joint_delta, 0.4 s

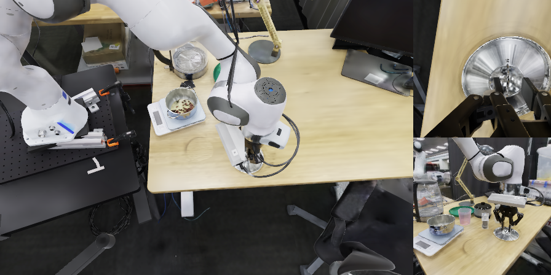R joints -20 44 -14 -98 16 141 -42, 567 -359 35, 0 -1 -100, 2 100 -1, 30. Camera 332 -597 760, 15 42 -89, 94 -34 0

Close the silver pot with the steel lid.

R499520501515502504500499
